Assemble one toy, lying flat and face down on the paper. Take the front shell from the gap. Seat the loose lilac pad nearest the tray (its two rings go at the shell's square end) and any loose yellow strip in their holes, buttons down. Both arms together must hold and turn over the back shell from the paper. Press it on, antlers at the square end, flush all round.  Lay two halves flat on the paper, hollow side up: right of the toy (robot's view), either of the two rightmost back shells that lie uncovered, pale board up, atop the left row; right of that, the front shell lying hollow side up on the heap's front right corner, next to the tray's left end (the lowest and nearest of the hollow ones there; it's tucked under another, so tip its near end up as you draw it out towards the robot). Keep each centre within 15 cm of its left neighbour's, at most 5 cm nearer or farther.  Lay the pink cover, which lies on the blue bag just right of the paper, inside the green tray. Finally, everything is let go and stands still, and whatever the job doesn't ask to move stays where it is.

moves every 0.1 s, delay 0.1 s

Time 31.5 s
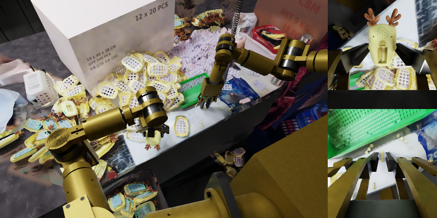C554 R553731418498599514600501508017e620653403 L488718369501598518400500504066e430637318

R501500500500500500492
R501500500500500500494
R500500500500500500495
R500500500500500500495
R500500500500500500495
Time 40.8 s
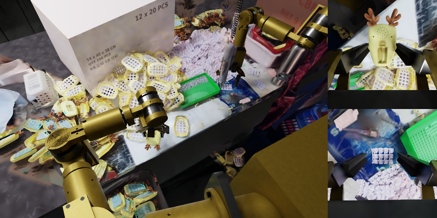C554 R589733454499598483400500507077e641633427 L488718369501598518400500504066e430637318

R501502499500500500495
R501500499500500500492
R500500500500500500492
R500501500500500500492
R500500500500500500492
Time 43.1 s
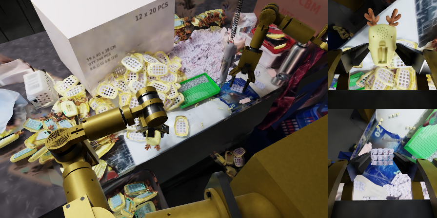C554 R598721438491599485411499545059e668640430 L488718369501598518400500504066e430637318

R504497475500521500500
R499498468499523500500
R489495457498537501500
R480497454499536502500
R471498457499532502500
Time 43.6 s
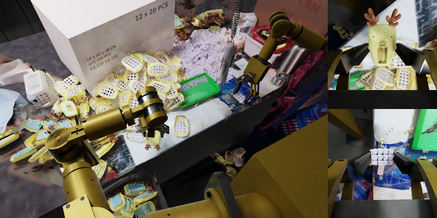C554 R595718418483598492456500590059e671647427 L488718369501598518400500504066e430637318

R457498461499526502500e455522487
R448499465500521501500e440521482
R440500465499516501500
R437501467499512501500
R436502470499508500500
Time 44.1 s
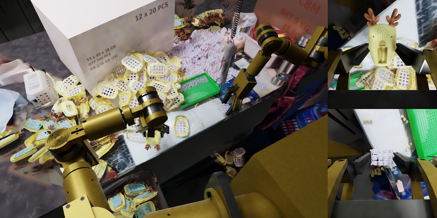C554 R572719404480598498493500600059e650654420 L488718369501598518400500504066e430637318

R436502470500505500500
R436502471500504500500
R437503472499502499500
R442504475
R446505477500501499500
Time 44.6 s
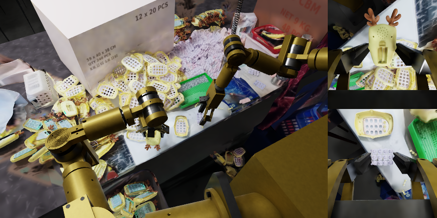C554 R541722392482598500504501600058e621651405 L488718369501598518400500504066e430637318

R457508484
R465509487
R478508493
R488506496
R495503499
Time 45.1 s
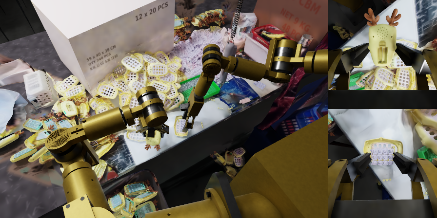C554 R523727387483598500504500600058e606644392 L488718369501598518400500504066e430637318

hold
hold
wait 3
R497502500
R494505500
R495506499
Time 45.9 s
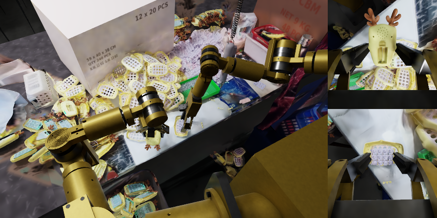C554 R522728387483598500504500600058e605643391 L488718369501598518400500504066e430637318

R496505499
R496505500
R497504499
R499502499
hold
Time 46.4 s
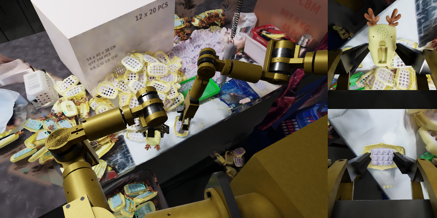C554 R520730387483598500504501600058e604643389 L488718369501598518400500504066e430637318

hold
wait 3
R500501500500499500514
R500500500500499500508
R500500500500500500505
hold
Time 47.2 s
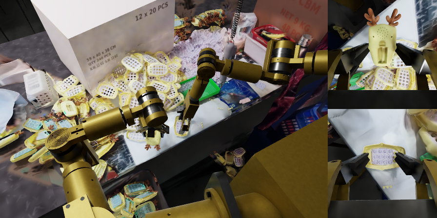C554 R520730387483598500504500600068e604642389 L488718369501598518400500504066e430637318

hold
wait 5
R502493501
R504486501
R523484506500499500495
R543486512500499500495
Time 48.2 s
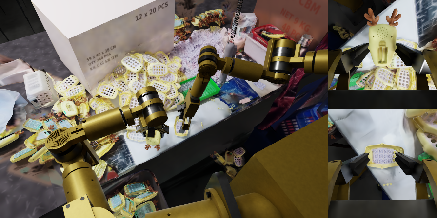C554 R521726387482598500503501600066e606643391 L488718369501598518400500504066e430637318

R558493519500499500492 L506501506
R563494520501498500492 L511502511
R566495522501498500492 L520503517
R565495521501498500492 L525504522
R565496524501497499492 L528504524
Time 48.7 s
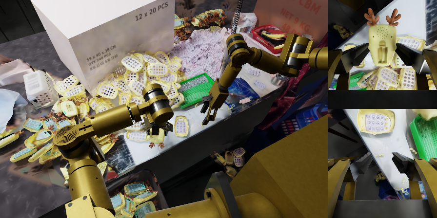C554 R554720394481598499499501600052e630653411 L495720375501599517400500504066e437637322

R563496526501496498492 L528504524
R561498531502495497493 L528504523
R559500534502493496495 L527504523500500499490
R557502539502491494500 L523505518
R556504542502489493500 L517507513
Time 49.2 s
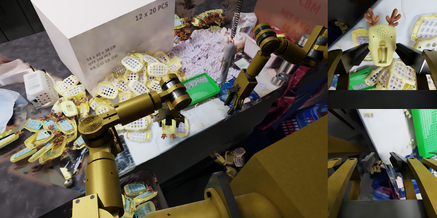C554 R584719408487599499484499599041e655652423 L508723386502599517400501504066e451635328

R555504544502488493500 L510508507
R554504545502488493500 L505509502
R545509538501491494500 L502505500
R536514531501493495500
R521515516500496497500
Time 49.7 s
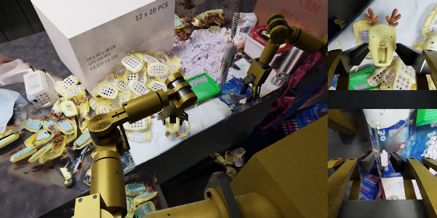C554 R606722426498600500464499593041e672646428 L510725389502598518400501504066e456635330

R508514505
R502509500
R501503499
hold
hold
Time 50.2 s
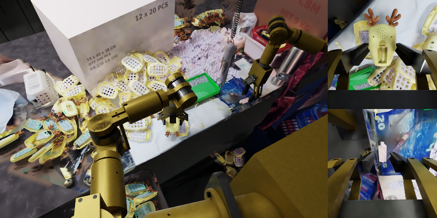C554 R610726429499600500462500593041e676646428 L510725389502598518400501504066e456635330

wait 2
L508501499
L516502498
L523502496
L527503496500501501490
L520505497
L512507498
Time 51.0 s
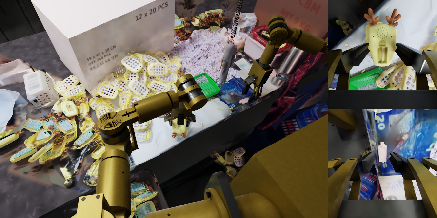C554 R610726429499600500462500593041e676646428 L519726388501598518400500505066e463635331

L504508499
L501509499
L500509499
L500508499
L500504499
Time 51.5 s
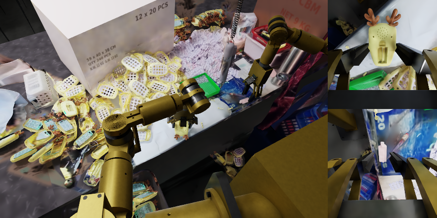C554 R610726429499600500462500593041e676646428 L521730387501598518400500505066e465637330

hold
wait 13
L499496499
L499490499
L494489498
L487489497500499500490
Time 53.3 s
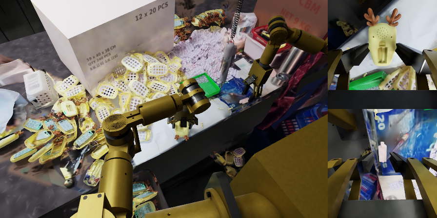C554 R610726429499600500462500593041e676646428 L521729386501599517400500505066e464637330

L477493494500497500490
L470498491500496500490
L472504492500497500490
L478507494
L488509496
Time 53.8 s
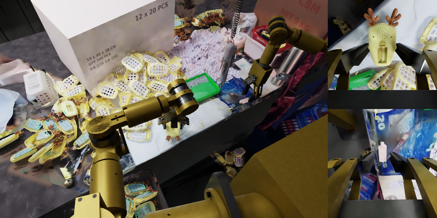C554 R610726429499600500462500593041e676646428 L510727384500598518400500501066e454637329

L495510498
L499506499
L500502499
L500500500
hold
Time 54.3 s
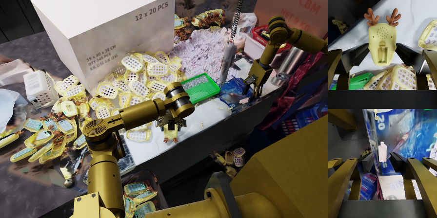C554 R610726429499600500462500593041e676647428 L508729383500598518400500501066e452639327

R499507500 L500500500500499500519
R499514500500499500500 L500500500500499500519
R500515499 L500500500500500500515
R500514499500499500500
R500510499
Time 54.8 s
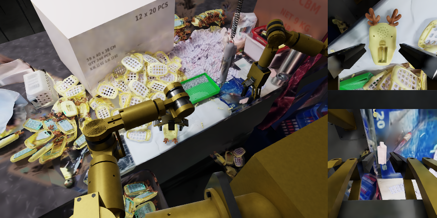C554 R610731429499600500461500592041e676648427 L508729383500598518400500500083e452639327

R501506499
R500503499500499500495
R500503499500499500495
R501503500500500500495
R502503499500499499492
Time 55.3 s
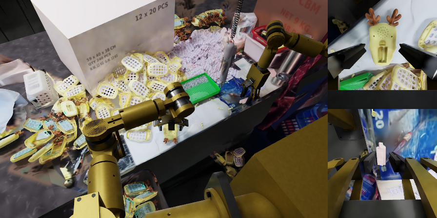C554 R609732430498600501461499592037e676649427 L508729383500598518400500500083e452639327

R502500498499499499495
R501501498499499499492
R500499499500500500492
R502500499500499499492
R502499500500500499492
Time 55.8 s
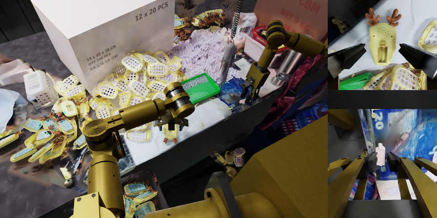C554 R609731429498600500460499592023e676649427 L508729383500598518400500500083e452639327

R500499500500500500492
R500499500500500500492
R500500500500500500493
R500500500500500500494
R500500500500500500495
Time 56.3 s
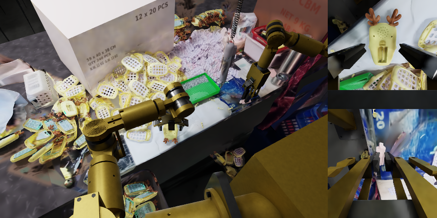C554 R609731429499600500460499592008e676649427 L508729383500598518400500500083e452639327

R500500500500500500495
R500500500500500500495
hold
hold
hold
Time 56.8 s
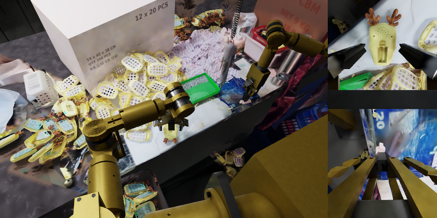C554 R609731429499600500460499592000e676649427 L508729383500598518400500500083e452639327

R500500500500500500506
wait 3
R501494499500503500540
R502489498500506500540
R503490497500509500531
R503492497500511501511
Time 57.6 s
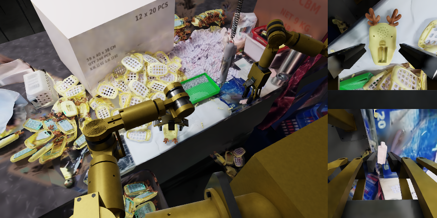C554 R611729428500600499469500595039e676648427 L508729383500598518400500500083e452639327

R502495499500506501500
R501498501
hold
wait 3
R500506500500500500495
R499512500500501500495
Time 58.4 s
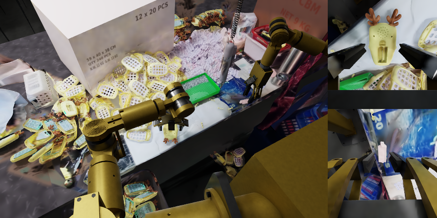C554 R611727428499600500474500597039e677648427 L508729383500598518400500500083e452639327

R500513499500501499495
R500511499
R500508499
R500505500
R500503500500500500495
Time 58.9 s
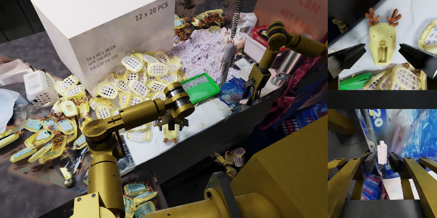C554 R611732428499600500475500597034e677650426 L508729383500598518400500500083e452639327

R500500500500500500495
R500500500500500500492
R502505501500500499492
R501500500500500500492
R501500500500500500492
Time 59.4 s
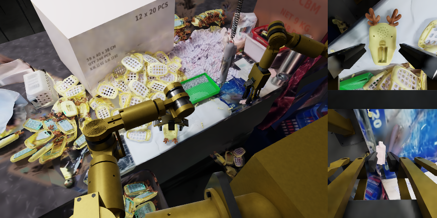C554 R610731429499600501475499597022e677650426 L508729383500598518400500500083e452639327

R500501500500500500492
R500501499500500500492
R501500499500500500493
R501501499500500500494
R501501499500500500495
